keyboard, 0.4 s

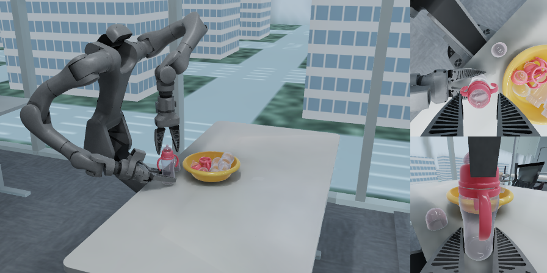R -155 821 1728, 86 34 38, 40 -1 -91, 65. L -161 692 1723, 1 100 -1, 91 0 41, 74. Camera 848, 0 34 94, 100 0 0

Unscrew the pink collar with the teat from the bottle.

R> x18 L> f2 s1 e1 x5
